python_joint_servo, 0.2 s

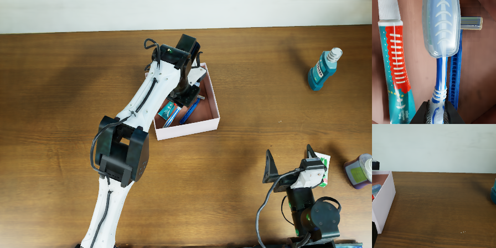R joints 4 1 0 -4 0 1, 247 -233 176, 99 7 -8, 7 -100 0, 98. L joints -26 142 130 -73 5 11, 450 21 60, 5 -11 -99, -60 -80 6, 12. Camera 39 35 907, 37 -2 -93, -4 -100 1
right.servo_j([0.065, 0.014, 0.008, -0.078, 0.007, 0.015])
right.gripper.move(0.098)
left.servo_j([-0.448, 2.479, 2.277, -1.273, 0.080, 0.198])
left.gripper.move(0.012)

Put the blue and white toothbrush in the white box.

left.servo_j([-0.445, 2.524, 2.226, -1.197, 0.078, 0.201])
left.gripper.move(0.000)
